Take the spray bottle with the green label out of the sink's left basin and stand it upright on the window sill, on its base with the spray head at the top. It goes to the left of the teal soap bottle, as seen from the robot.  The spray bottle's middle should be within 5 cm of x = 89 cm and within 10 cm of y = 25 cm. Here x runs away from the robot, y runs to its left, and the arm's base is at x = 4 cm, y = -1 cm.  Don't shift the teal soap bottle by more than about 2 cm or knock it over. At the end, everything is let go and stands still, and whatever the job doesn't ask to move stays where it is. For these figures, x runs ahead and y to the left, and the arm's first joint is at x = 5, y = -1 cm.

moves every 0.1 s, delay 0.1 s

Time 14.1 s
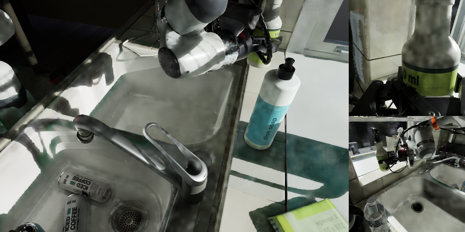C546 R572580408580510559560491420067e414525388

R529506498509505498490
R526506499508504498490
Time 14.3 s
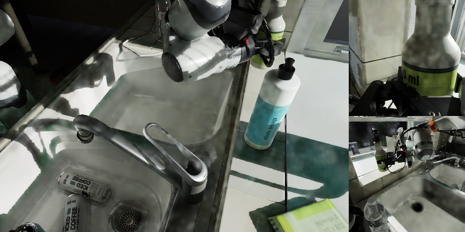C546 R575581408582507557557494418067e417527388

R524507500507503498490
R524507500506503499490
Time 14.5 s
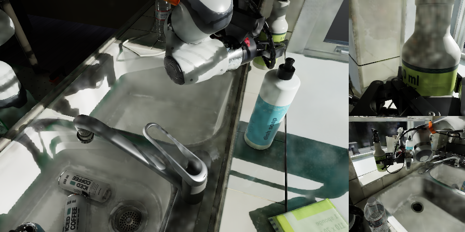C546 R576582408583505556556495418067e418529388

R523507500506503499490
R522506500506503499490
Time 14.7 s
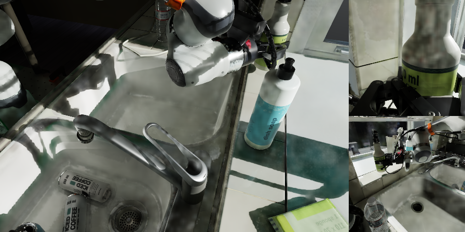C546 R578582408583504555555497417067e419530387

R519505500505502499490
R516504501503501499490
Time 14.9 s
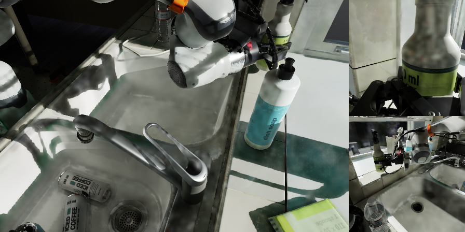C546 R579583408584502554554498416067e420531387

R514503501
R513503501
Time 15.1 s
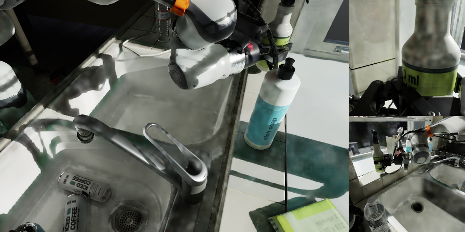C546 R580583408584502554554499416067e420532387

R513503501
R511503501
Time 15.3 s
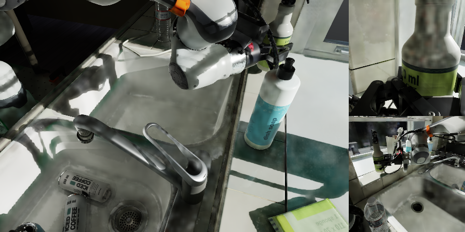C546 R580583408584502554554499416067e421532387

R509501501
R506499500
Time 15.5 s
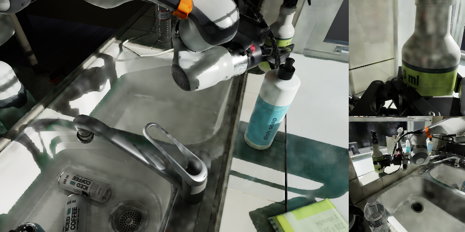C546 R582584408584501554554499416067e422534387

R503497500
R500497499
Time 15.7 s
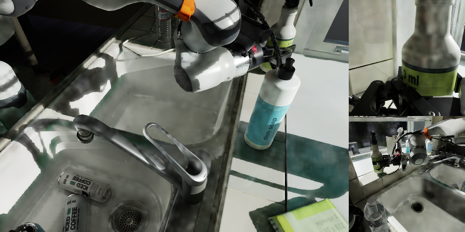C546 R583584408584500554554499416067e423535387

R499498500
R498499500
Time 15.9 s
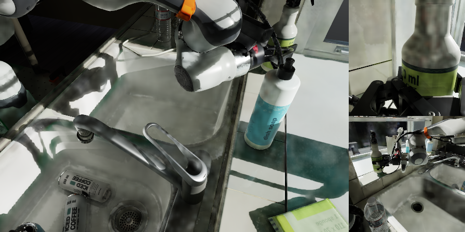C546 R583584408584500554554499416067e423536387

R497500500
R497501501
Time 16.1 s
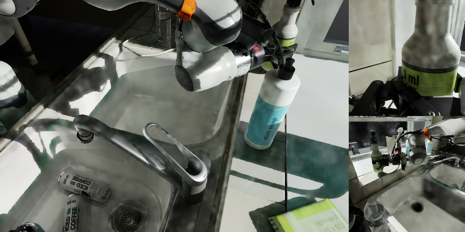C546 R583584408584500554554500416067e423536387

R497501501
R497501501
R497501501
R497501500
R497501500
R497501500
R497500500
R497500500
R498500500
R498499500
R498499500
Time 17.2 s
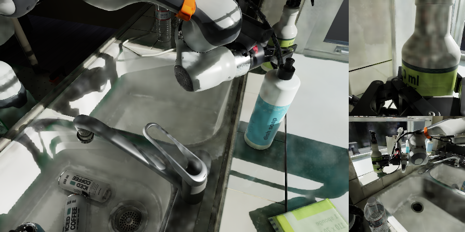C546 R583584408584500554554500416067e423535387

R498499500
hold
